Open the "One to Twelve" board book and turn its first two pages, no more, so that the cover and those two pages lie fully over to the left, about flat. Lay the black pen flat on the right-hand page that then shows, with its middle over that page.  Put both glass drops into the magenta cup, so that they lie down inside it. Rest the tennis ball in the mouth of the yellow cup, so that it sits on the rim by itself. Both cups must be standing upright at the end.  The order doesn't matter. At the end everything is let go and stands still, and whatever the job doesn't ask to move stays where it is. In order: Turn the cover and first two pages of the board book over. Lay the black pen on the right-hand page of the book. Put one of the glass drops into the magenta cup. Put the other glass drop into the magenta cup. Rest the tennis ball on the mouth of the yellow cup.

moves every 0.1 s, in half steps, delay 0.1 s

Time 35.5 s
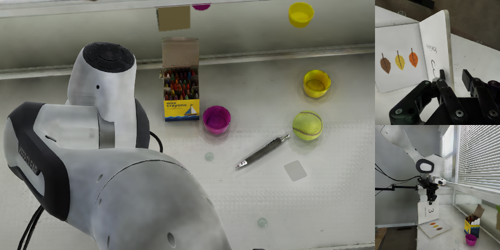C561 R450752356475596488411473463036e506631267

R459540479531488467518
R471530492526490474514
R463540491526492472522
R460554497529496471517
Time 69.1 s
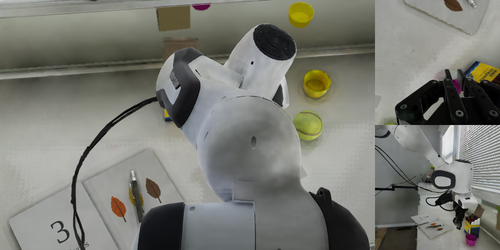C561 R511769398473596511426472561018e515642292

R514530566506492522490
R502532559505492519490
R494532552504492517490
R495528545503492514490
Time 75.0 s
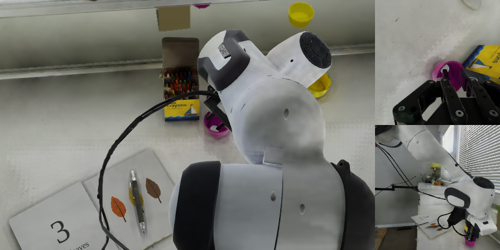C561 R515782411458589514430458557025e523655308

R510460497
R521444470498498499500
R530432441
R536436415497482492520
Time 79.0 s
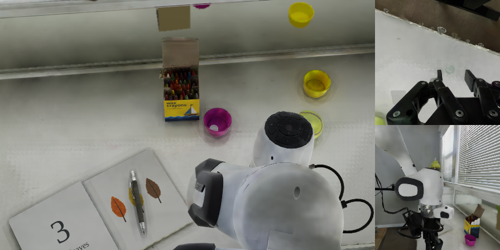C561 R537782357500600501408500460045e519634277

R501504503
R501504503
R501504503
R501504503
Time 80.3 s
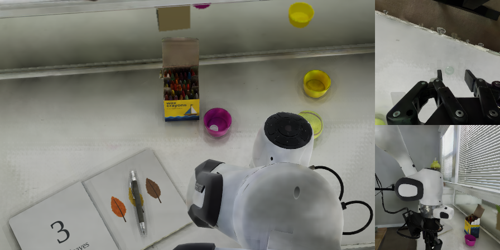C561 R536783356500600500408500461045e519634277

R500498504
hold
hold
hold
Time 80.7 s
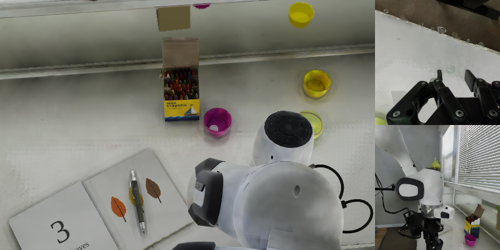C561 R537782357500600501408501461045e519634277

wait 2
R500506500
R501512503
R503514503
R504518506
R504520506
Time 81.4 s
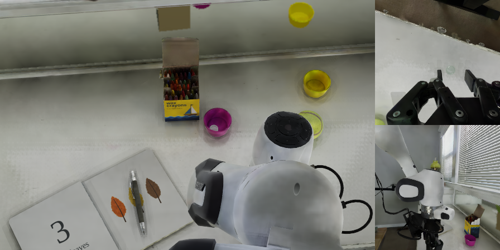C561 R537783357500600500408500461045e519635278

R502518505
R503520503
R503518503
R503518503
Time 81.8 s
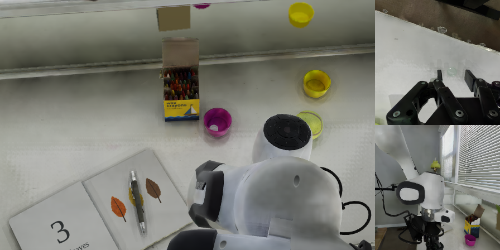C561 R537786357500600500408500461045e520636281

R503518503
R503520503
R501520503
R501520503
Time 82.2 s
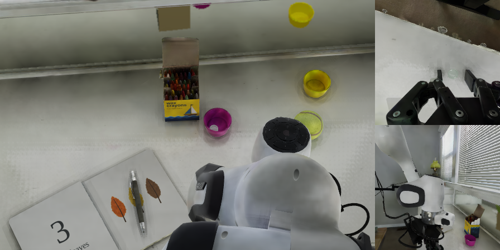C561 R537789357501600500408501461045e520637283

R501520503
R502526501
R502530501
R502536501
R500500500
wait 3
R500500500500500500460
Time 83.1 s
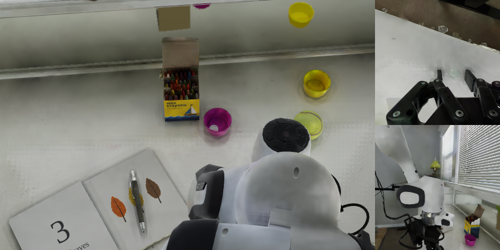C561 R537789358501600501408501461045e520637283

R500498500500500500460
R501498498500500500460
R498496495500500500469
R498478499500500500480
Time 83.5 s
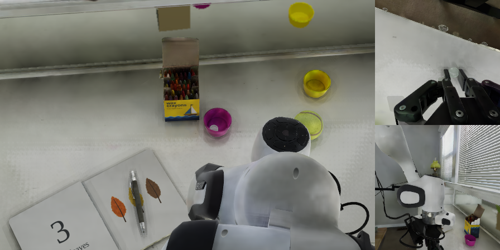C561 R537788358501600501408501461021e520637283

R496458505500500500483
R485434531508500501483
R474414554516500504483
R461416570520500504490
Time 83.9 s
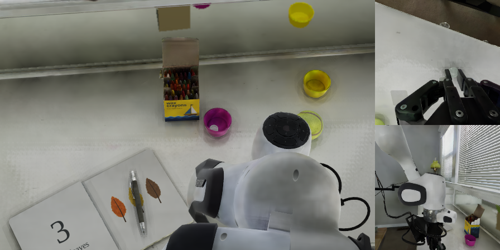C561 R537785361501600503408502460018e520636282

R452426576519502506490
R450442575519502508490
R451458577519502508490
R455468583520502508490
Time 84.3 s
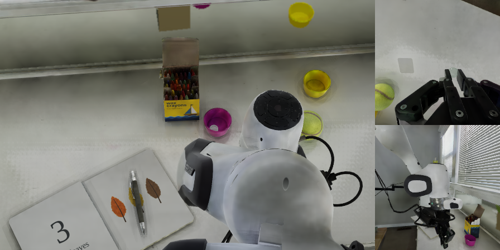C561 R532775373500599513408506460018e518635279

R457476586521502506490
R457486590521502506490
R457494595519500506490
R459498596519502508490
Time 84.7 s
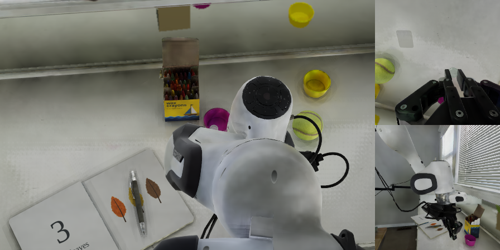C561 R527771384499597522408508461018e517636281

R458506599519502508490
R460510598520502508490
R463512591519502506490
R471512572515500506490
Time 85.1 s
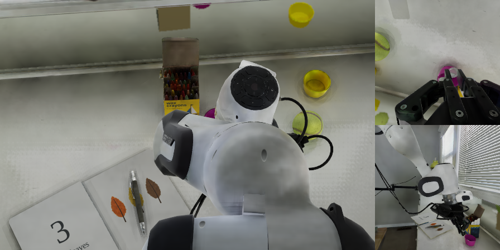C561 R521771398497594533408510462018e517639288

R478516560511500505490
R484516550507500503490
R487516542507500503490
R489516537506500502490
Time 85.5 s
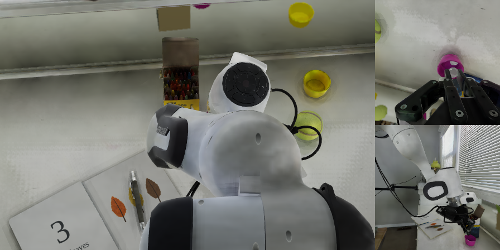C561 R518773406495593537408511462018e517643294

R489514532
R489512528
R489508526
R490508524506502502490
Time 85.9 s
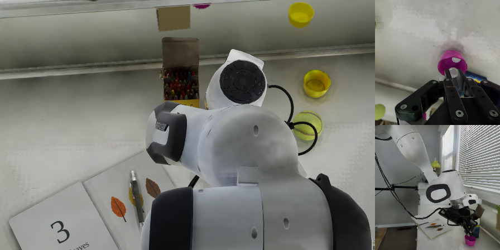C561 R516775410495592538408511462018e517645298

R492508525
R495506517
R495504513
R496500509
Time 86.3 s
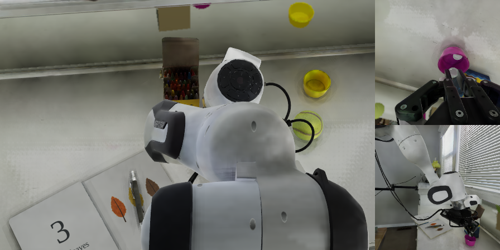C561 R516776412495592539408511462018e517647300

R497498507
R498498506
R496498505
R497498503
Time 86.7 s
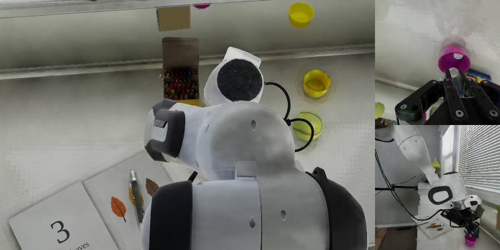C561 R516777413495592540408511462018e517647300

hold
hold
hold
hold
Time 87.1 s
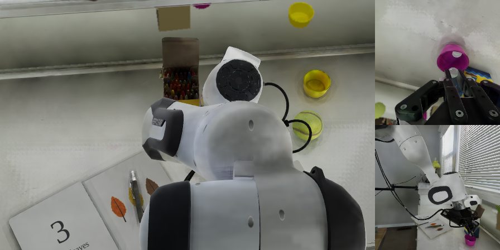C561 R515776413494591540407510464018e516647300

hold
hold
hold
hold
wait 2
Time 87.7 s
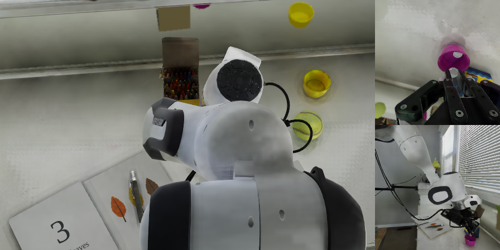C561 R515776413495591540408511463018e516647300

hold
R503510497
R506520496
R507528494
R507532494
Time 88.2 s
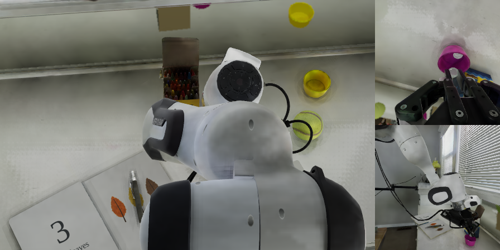C561 R515777413495591540408511463018e516648301

R506528496
R505522498
R504512500499500502514
R504504500499500502507
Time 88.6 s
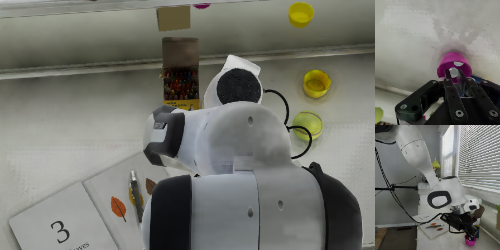C561 R516782413495591540408511463018e517650303

R502500501499500502507
hold
hold
hold
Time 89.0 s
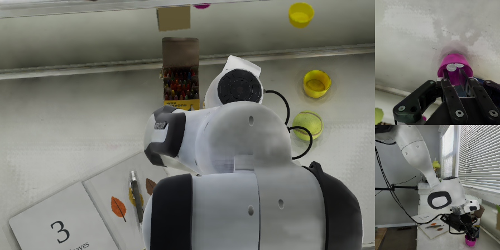C561 R516782413495591540408511463025e517650303

hold
hold
hold
hold
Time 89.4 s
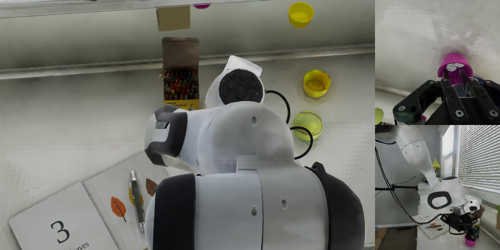C561 R516782413495591540408511463025e517650303

hold
R500480494
R501460487
R525438480498502499500
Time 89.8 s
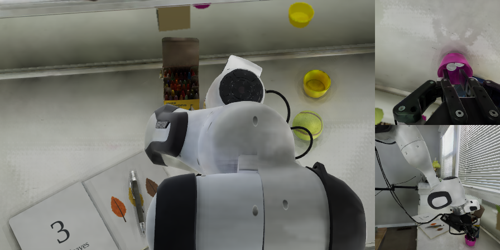C561 R516782413494591540408511463025e518650303

R549420470497504501500
R575422464493508501540
R591434457490512503540
R592448453488516504540
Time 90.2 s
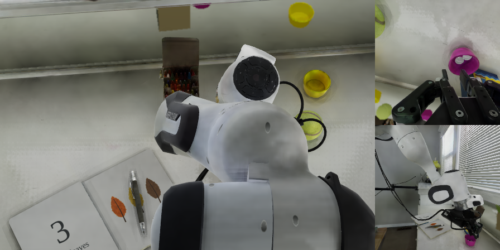C561 R523774413495592539407510465033e519646299

R590462454488516504540
R588470458487518506540
R588474464487518506532
R592478470487518506523
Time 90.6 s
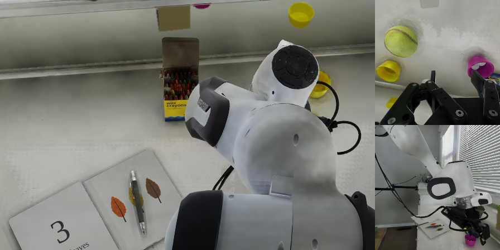C561 R537769408496594534404506472070e523643294

R590480476490516504513
R581484481490516504500
R564488485492514503500
R549498490492510503500
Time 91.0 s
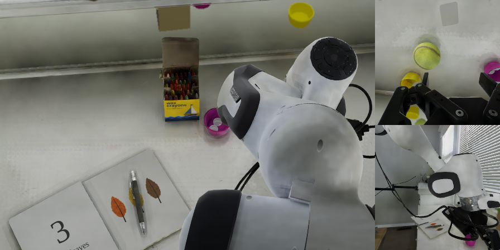C561 R551767405497596529402503480088e526643292

R538508496495508502500
R530514499495506502500
R528518500497506503500
R525518502497506501500
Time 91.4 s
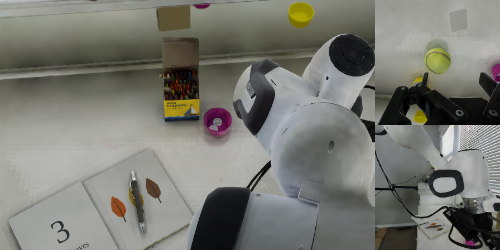C561 R557767404497596527402501483088e527643293

R523516501
R523512503
R521510502497504501500
R521510502
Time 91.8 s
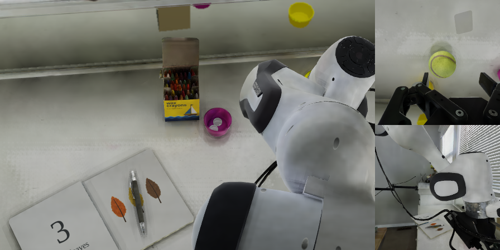C561 R560770404497596526401501484088e528645294

R517508500
R513504501
R506502500
R504500500
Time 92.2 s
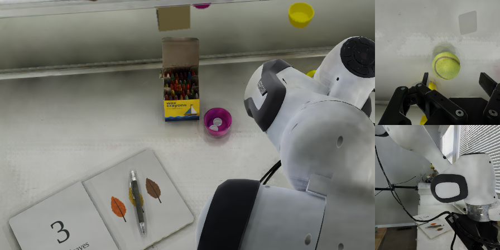C561 R561771404497596526401501485088e529646295

R504500500
R505500498
R503500499
hold
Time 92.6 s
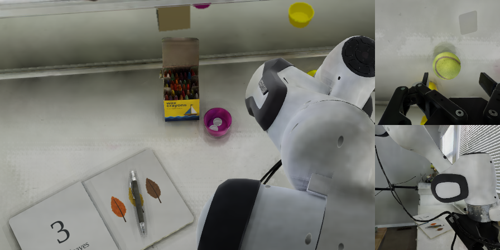C561 R562770404496597526401500485088e529646295

hold
hold
hold
hold
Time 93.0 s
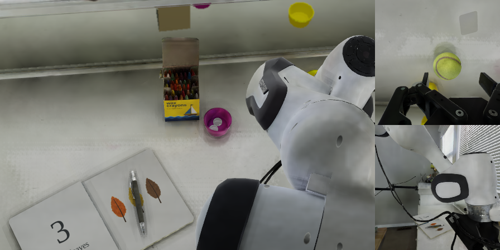C561 R562771404496597526401500486088e529646296

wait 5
R506512507
R512524513
R513546520
R514564525
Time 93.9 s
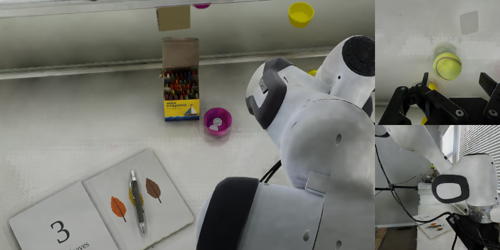C561 R562772405496597525401500486088e529647297

R510570528
R510570530
R507556526
R503542525
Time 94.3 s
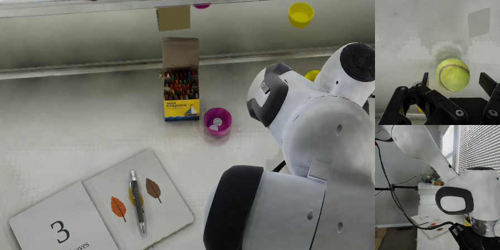C561 R563781407496597524401499486088e531652302

R501522520504500500460
R500508517504500500460
R499500513504500500460
R498496510504500500460
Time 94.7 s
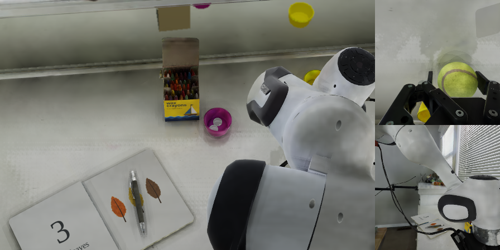C561 R564786408496597523401499486069e532655305

R499498508504500500460
R497498507504500500460
R500498506504500500460
hold
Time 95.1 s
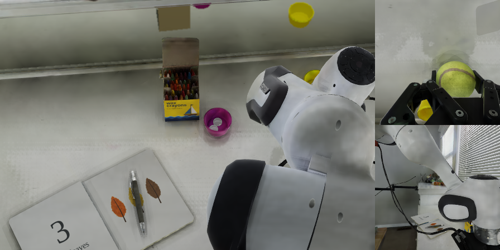C561 R563785409496597524401500486063e532655305

hold
hold
R502500496
R500480496
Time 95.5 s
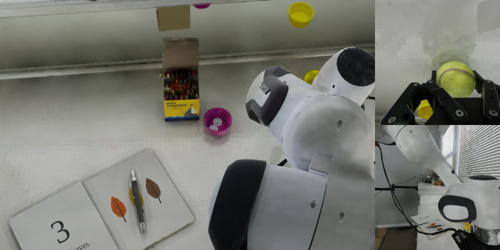C561 R564785410496597526401500486063e533655305

R497462497
R497426501503498499490
R498394504
R500378526502498501490
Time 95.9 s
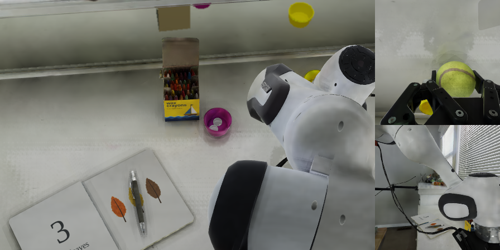C561 R564782411497596527401501486063e532654304

R504376545501500503490
R508418566
R511462574499502502490
R512502572
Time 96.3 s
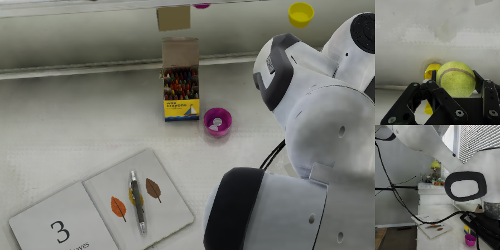C561 R565766419496595531401500484063e531651301

R510522560
R508536551494504500490
R504536543494504500490
R503532536494504500490
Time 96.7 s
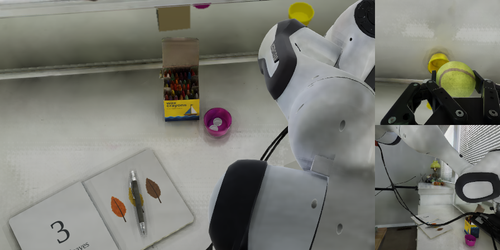C561 R567767426495595532401500484063e533656306

R501524530494504498490
R501520524494504498490
R498516521494504498490
R499514519494504498490
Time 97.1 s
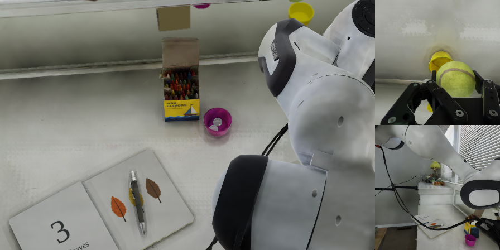C561 R567771430495594532401500484063e534660309

R500514517494504498490
R500514517494504498490
R499510513494506498490
R501506509494506498490
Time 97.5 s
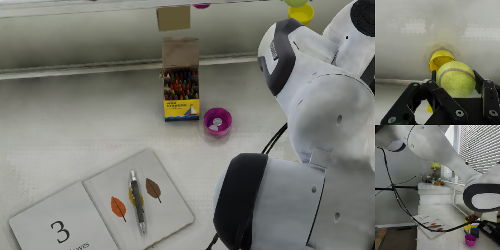C561 R567773432494594533401500484063e534662311

R500502506494504498490
R498500504494504498490
R499500502494504498490
R497500501494504498490
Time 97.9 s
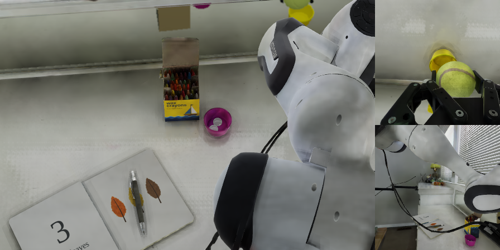C561 R567774433494594533401500484063e534663312

R500500500494504498490
hold
R503502497
R505502498
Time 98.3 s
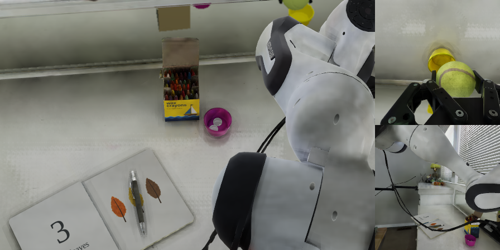C561 R566774433495595531401500486063e534664312

R503502497
hold
hold
hold
